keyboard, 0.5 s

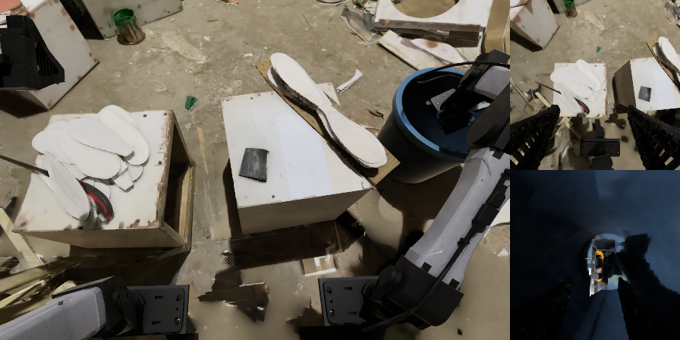R 562 650 442, 27 93 23, 37 12 -92, 64. L -276 238 220, -1 88 47, 100 -2 5, 94. Camera 545, 1 92 39, 100 -2 0

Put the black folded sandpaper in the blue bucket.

R> a6 r118 s8 x1
